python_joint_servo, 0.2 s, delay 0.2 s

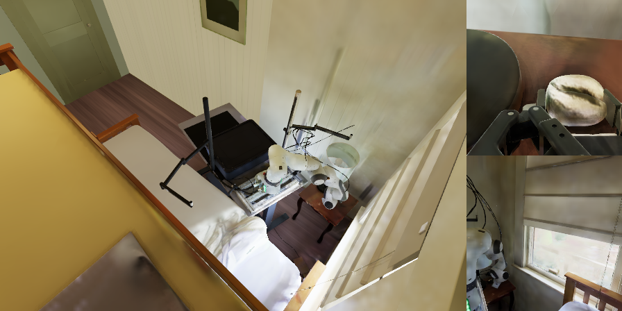R joints 60 99 -1 -58 118 139 26, 249 621 -276, -22 78 -59, 96 27 -1, 60. Camera 712 -818 1741, -53 34 -78, 54 84 0
arm.servo_j([1.048, 1.736, -0.020, -1.020, 2.053, 2.419, 0.453])
arm.gripper.move(0.060)

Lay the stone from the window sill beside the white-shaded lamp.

arm.servo_j([1.069, 1.753, -0.042, -0.982, 2.062, 2.422, 0.484])
arm.gripper.move(0.020)
